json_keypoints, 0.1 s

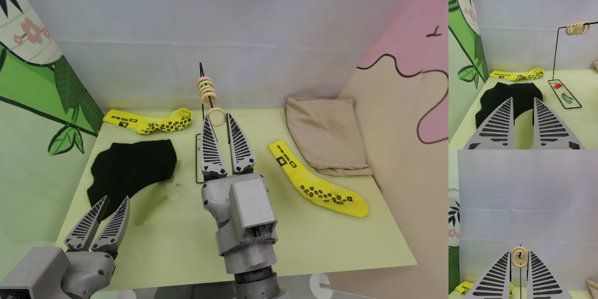R 519 14 314, 99 15 7, 15 -99 0, 32. L 419 244 151, 91 -5 -41, -5 -100 0, 37. Base. Head 0 54. Camera 289 34 586, 53 -8 -85, -5 -100 6
{"right": {"points": [400.4, -3.8, 305.6, 514.7, 40.3, 313.7, 522.7, -11.3, 313.6]}, "left": {"points": [310.1, 249.7, 200.1, 417.9, 215.3, 151.0, 420.9, 272.5, 151.0]}, "base": [0.0, 0.0, 0.000], "head": [0.000, 0.939]}

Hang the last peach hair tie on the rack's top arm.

{"right": {"points": [403.5, -2.1, 302.7, 518.6, 36.6, 310.2, 524.9, -3.7, 310.3]}, "left": {"points": [310.0, 249.8, 200.3, 417.8, 215.1, 151.2, 420.9, 272.7, 151.1]}, "base": [0.0, 0.0, -0.001]}
